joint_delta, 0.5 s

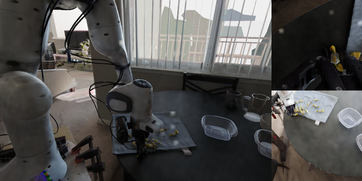R joints 16 20 -19 -155 48 170 -25, 359 -88 19, -1 1 -100, 41 91 0, 27. Camera 55 -508 557, 51 76 -40, 83 -55 0

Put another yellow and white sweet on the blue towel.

R488505511502511508483499
